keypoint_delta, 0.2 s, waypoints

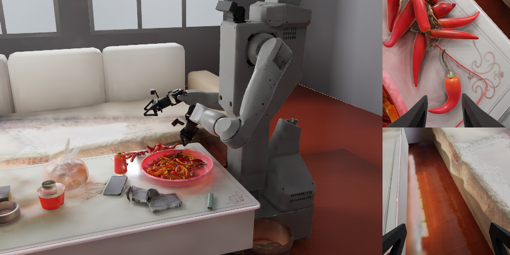R -262 702 2193, -91 42 -8, -9 0 100, 89. L -29 816 1997, -25 92 30, 46 -16 87, 37. Camera 886, 0 34 94, 100 0 0

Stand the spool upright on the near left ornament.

R500500500500500505500500496 L476480476499501501500502491
